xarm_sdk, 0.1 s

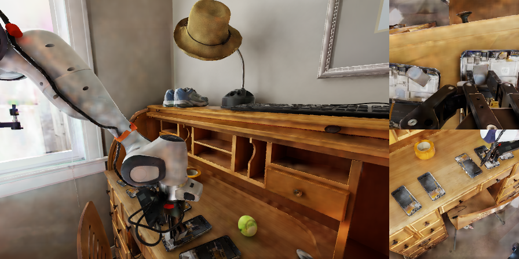R 545 -317 190, 2 1 -100, 37 93 2, 20. Camera 232 -642 638, 78 60 -19, 61 -79 0
arm.set_servo_cartesian([544.8, -317.0, 190.0, 179.1, 0.6, 158.5])
arm.set_gripper_position(202)

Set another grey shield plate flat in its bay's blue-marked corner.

arm.set_servo_cartesian([547.8, -325.2, 194.4, 180.4, 0.0, 159.3])
arm.set_gripper_position(1)
